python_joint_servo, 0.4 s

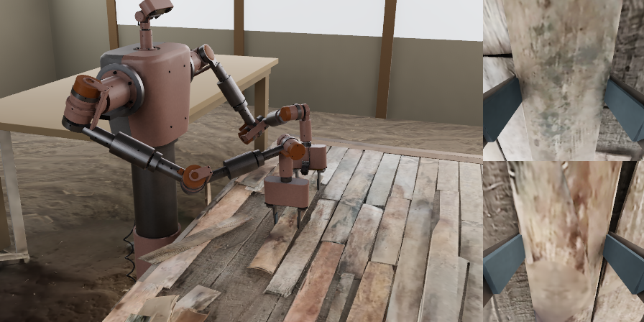R joints 154 -101 -134 -49 38 99 -49, 504 -22 22, 3 9 -100, 100 1 3, 71. L joints -118 -76 132 -101 -28 106 43, 501 286 34, 10 -5 -99, -99 0 -10, 72. Camera 943 -1679 864, -32 88 -34, 94 34 0
right.servo_j([2.685, -1.766, -2.334, -0.847, 0.665, 1.734, -0.863])
right.gripper.move(0.071)
left.servo_j([-2.064, -1.335, 2.313, -1.767, -0.490, 1.848, 0.744])
left.gripper.move(0.072)

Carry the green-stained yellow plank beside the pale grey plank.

right.servo_j([2.681, -1.766, -2.336, -0.839, 0.665, 1.726, -0.867])
right.gripper.move(0.030)
left.servo_j([-2.057, -1.335, 2.314, -1.762, -0.486, 1.838, 0.743])
left.gripper.move(0.031)
